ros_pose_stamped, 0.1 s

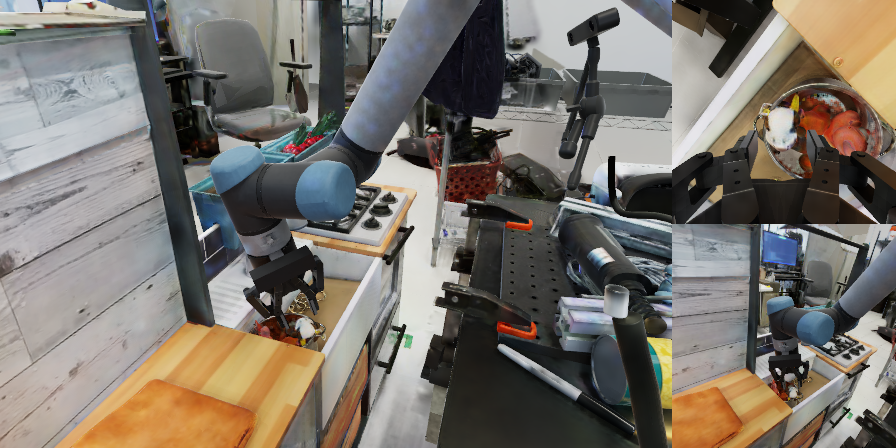R 608 41 114, -18 -21 -96, 67 69 -27, 44. Camera 312 572 587, 35 -82 -45, -92 -39 0
pose: {position: {x: 0.6083, y: 0.0411, z: 0.1144}, orientation: {x: -0.371, y: -0.918, z: 0.130, w: 0.046}}
gripper: {position: 0.0442}

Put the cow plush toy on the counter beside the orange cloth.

pose: {position: {x: 0.6077, y: 0.0372, z: 0.0948}, orientation: {x: -0.369, y: -0.919, z: 0.130, w: 0.043}}
